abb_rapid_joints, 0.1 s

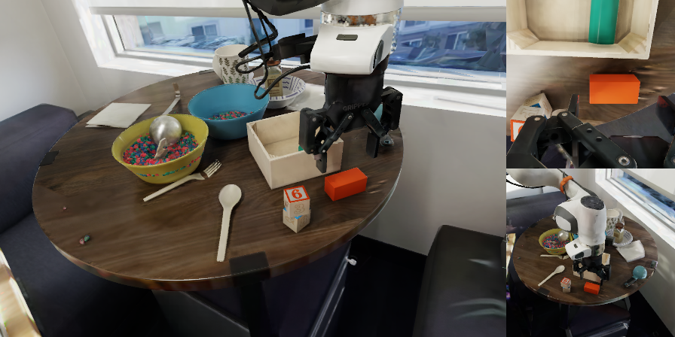R joints -8 37 -31 -87 21 119 72, 592 -379 59, 0 -1 -100, 89 -45 1, 83. Camera 237 -578 362, 51 60 -61, 71 -70 -10
MoveAbsJ [-8.2,36.5,-31.0,-87.2,20.5,118.7,72.1], vmax, fine, tool0;
g_MoveTo 82.7;

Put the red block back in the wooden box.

MoveAbsJ [-9.0,38.0,-30.1,-87.0,21.0,119.5,70.5], vmax, fine, tool0;
